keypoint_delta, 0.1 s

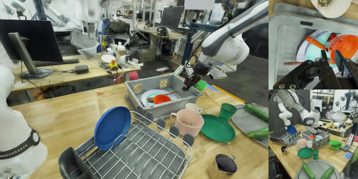R 303 395 638, -36 93 5, -77 -27 -57, 22. Camera 546, 1 54 84, 100 -2 0

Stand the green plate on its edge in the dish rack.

R529485480507503499496498501
